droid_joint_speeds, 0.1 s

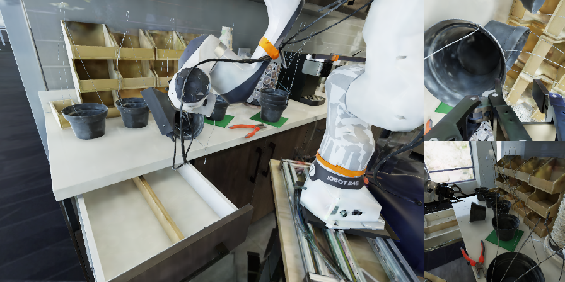R joints 11 2 -10 -146 -94 121 -151, 499 -176 166, 35 -85 -40, 52 -17 84, 40. Camera 282 511 396, 11 -88 -47, -98 -17 9

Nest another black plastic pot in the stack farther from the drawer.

[0.00, 0.03, 0.02, 0.01, 0.01, -0.03, 0.01, 0.54]
